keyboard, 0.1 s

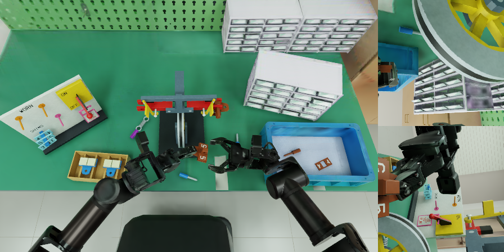R 69 823 279, -99 4 12, 12 13 98, 89. L 12 809 286, 81 31 50, 32 -95 7, 5. Camera 990, 0 90 43, 100 0 0

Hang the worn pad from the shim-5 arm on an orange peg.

R> a2 f1 w1 L> x5
